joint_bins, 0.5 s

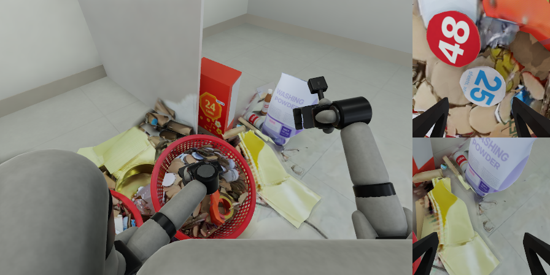R joints 0 20 4 -126 7 73 -1, 591 -284 477, 75 -13 -65, 2 -98 22, 89. L joints 2 15 -36 -99 -74 65 -69, 465 118 235, 17 10 -98, -86 -47 -20, 65. Torso joints 178. Base. Camera 65 60 914, 70 0 -72, 0 -100 0

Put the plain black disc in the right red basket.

128 128 128 128 128 128 128 251 134 202 145 36 135 154 90 184 128 128 128 128
